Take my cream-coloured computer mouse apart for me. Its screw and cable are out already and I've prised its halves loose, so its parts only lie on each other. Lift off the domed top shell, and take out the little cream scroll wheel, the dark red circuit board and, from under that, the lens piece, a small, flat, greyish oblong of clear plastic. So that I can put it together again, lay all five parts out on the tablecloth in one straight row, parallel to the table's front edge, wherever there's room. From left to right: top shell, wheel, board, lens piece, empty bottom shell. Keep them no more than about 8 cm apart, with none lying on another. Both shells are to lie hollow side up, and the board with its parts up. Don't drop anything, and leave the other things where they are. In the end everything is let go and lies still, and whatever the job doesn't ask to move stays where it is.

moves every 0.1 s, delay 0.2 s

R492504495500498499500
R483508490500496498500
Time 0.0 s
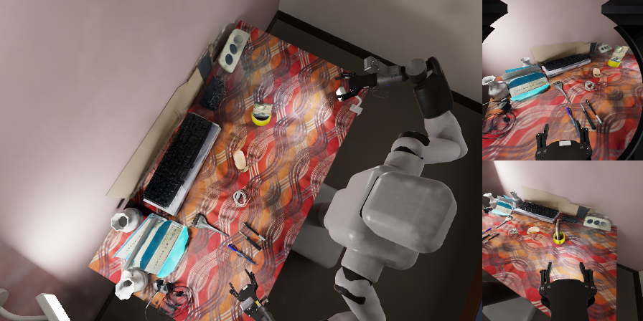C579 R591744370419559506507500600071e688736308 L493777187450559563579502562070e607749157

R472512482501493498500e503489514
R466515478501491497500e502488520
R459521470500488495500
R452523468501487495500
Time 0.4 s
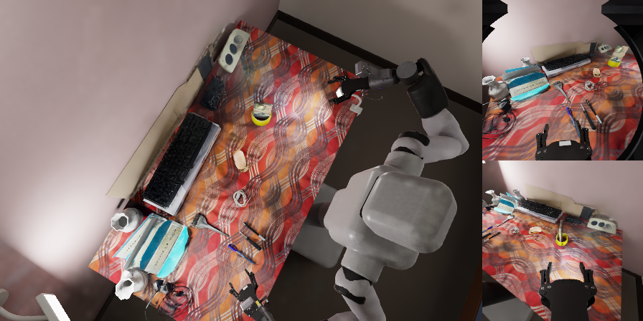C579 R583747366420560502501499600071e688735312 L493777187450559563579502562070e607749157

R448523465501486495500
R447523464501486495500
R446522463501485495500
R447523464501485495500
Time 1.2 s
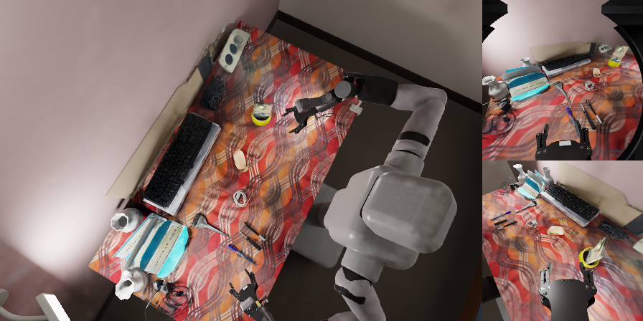C579 R543767339434571475465501594071e667727349 L493777187450559563579502562070e607749157

R438520471514469492500e395532520
R432518466516463491500e381523516
R433515466519459490500e376504512
R437512470522458490500e377487506
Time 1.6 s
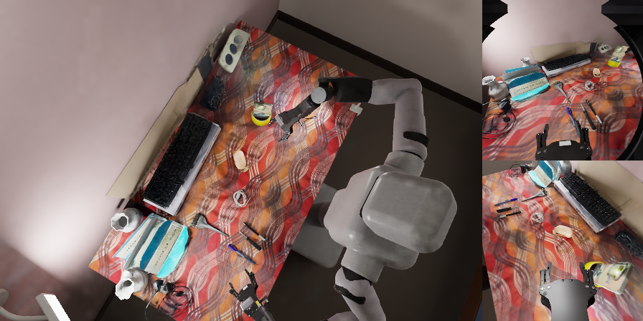C579 R528777330449579465442498581071e640729358 L493777187450559563579502562070e607749157

R444509477522459491500e387474498
R452505483520464492500e403468489
R460504487516471494500
R465507487514473494500
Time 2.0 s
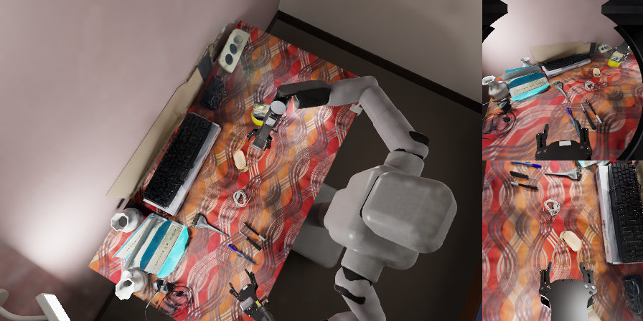C579 R509783321479592468408492539071e604726358 L493777187450559563579502562070e607749157

R470510487513475494500
R472510489513476495500
R479511494511479496500
R485512496509481498500
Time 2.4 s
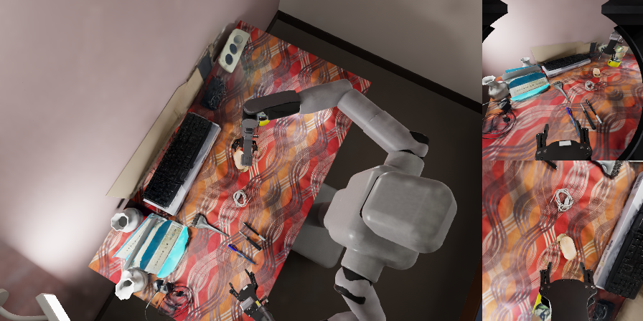C579 R498788315497598480400497501071e580716347 L493777187450559563579502562070e607749157

R492513498506486499500
R496513499504490499500e488492486
R499508500502495499500e493492493
R499501503
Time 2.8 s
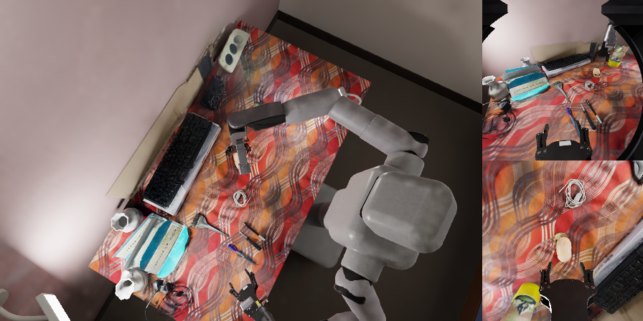C579 R494794313502599488402500479071e570711339 L493777187450559563579502562070e607749157

hold
hold
hold
R501510500499500500494
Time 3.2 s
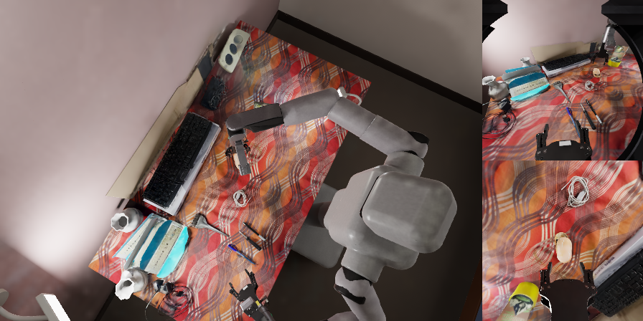C579 R494794314502599490402500478071e568711337 L493777187450559563579502562070e607749157

R501520500498500500494
R502530500498500499500
R502534500497500499500
R503529500e495509490
R503522501498500499500e496504491
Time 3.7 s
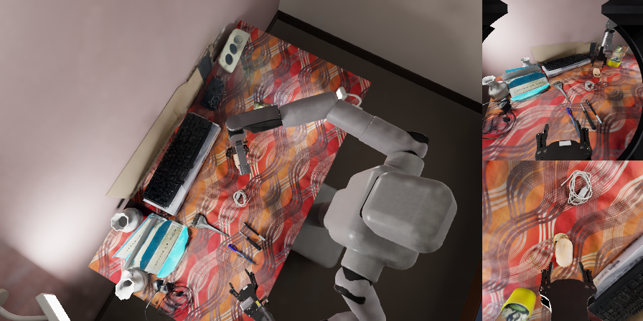C579 R493802314502599487402499478066e568713335 L493777187450559563579502562070e607749157

R501510502
R500503501
hold
hold
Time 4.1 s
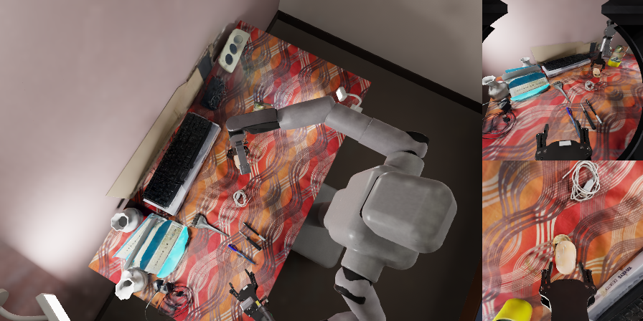C579 R494808315503599485403500478066e567716333 L493777187450559563579502562070e607749157

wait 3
R500501499500500500494
R500501499500500500494
R500500499500500500488
R500500500500500500488
R500500500500500500488
